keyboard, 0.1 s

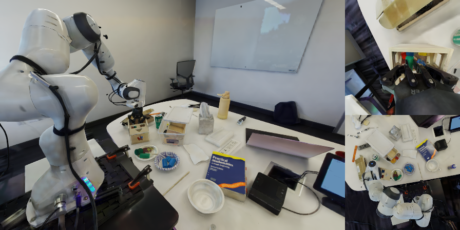R -286 528 905, -20 98 -6, 93 21 29, 23. Camera 631, -1 44 90, 100 2 0

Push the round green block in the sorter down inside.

> d1 r2 x23
